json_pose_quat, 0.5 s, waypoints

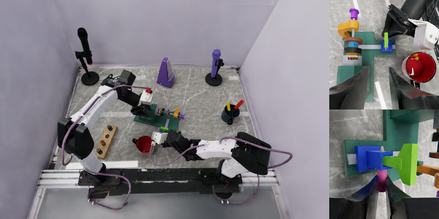R 217 -45 64, 65 47 -59, 74 -21 64, 13. L 267 60 222, -21 -81 -54, -96 26 -2, 35. Camera -165 17 978, 51 -4 -86, -2 -100 3
{"right": {"position": [0.217, -0.045, 0.064], "rotation": [0.066, 0.637, 0.625, 0.446], "gripper": 0.013}, "left": {"position": [0.267, 0.060, 0.222], "rotation": [0.374, 0.529, -0.701, 0.298], "gripper": 0.035}}

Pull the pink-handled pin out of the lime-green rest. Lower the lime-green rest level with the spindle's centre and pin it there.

{"right": {"position": [0.219, -0.043, 0.065], "rotation": [0.061, 0.636, 0.625, 0.449], "gripper": 0.000}, "left": {"position": [0.268, 0.060, 0.225], "rotation": [0.395, 0.527, -0.692, 0.295]}}
